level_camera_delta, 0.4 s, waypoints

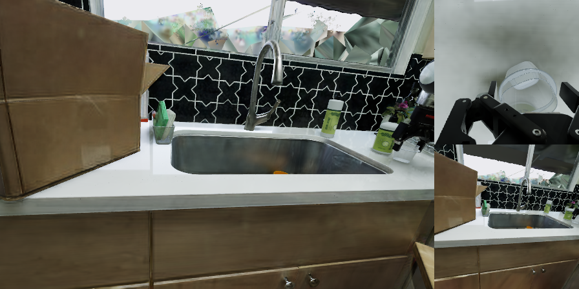R 711 201 714, -1 99 13, -99 0 -12, 88. Camera 489, 3 32 95, 100 -10 0

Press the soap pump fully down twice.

R498329535490501499500
